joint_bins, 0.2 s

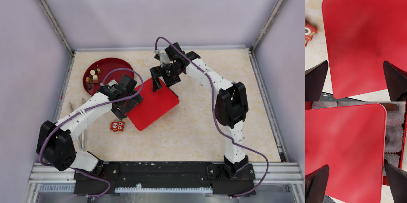R joints 31 121 110 -51 -23 6, 383 5 140, 16 57 -81, 55 -73 -40, 89. L joints -33 81 63 -50 -13 -73, 271 143 127, 41 -1 -91, 62 -73 29, 89. Camera -158 16 959, 49 3 -87, 1 -100 -3

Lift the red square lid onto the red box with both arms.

128 126 125 131 128 129 254 128 128 127 128 128 128 255
